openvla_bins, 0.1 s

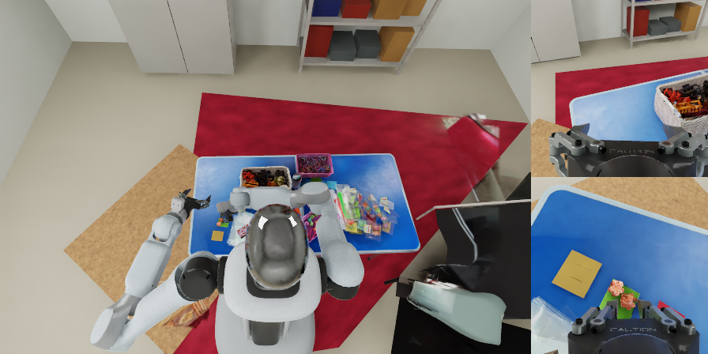R -231 227 1472, -41 45 80, -32 -89 33, 28. L -303 72 1297, 23 -41 88, 95 28 -12, 101. Camera 1432, 2 -46 -89

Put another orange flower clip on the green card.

138 119 114 128 129 129 69 128 128 128 128 128 128 255
